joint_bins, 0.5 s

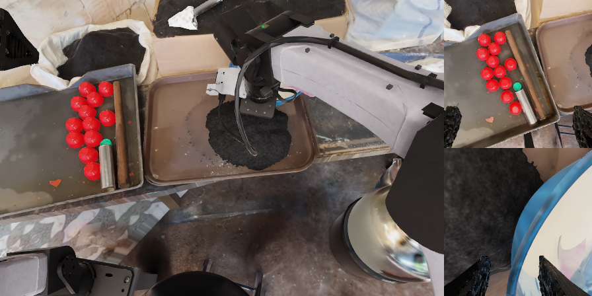R joints 42 134 117 -58 15 -45, 413 5 69, 36 -2 -93, 93 -9 36, 41. L joints 13 77 99 -83 6 11, 276 361 316, 49 2 -87, 1 -100 -2, 94. Camera 54 2 551, 43 14 -89, 15 -99 -8

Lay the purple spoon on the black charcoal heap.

115 113 163 78 107 151 113 128 128 128 128 128 128 255
